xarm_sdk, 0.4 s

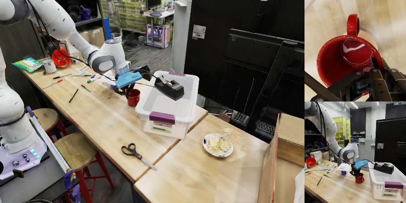R 533 -95 71, 13 -5 -99, -95 27 -14, 8. Camera 22 -794 699, 57 55 -62, 69 -72 0
arm.set_servo_cartesian([533.1, -94.6, 71.4, -172.0, -0.9, -105.9])
arm.set_gripper_position(77)

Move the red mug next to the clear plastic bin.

arm.set_servo_cartesian([539.6, -95.0, 65.7, -171.0, -0.2, -105.0])
arm.set_gripper_position(350)
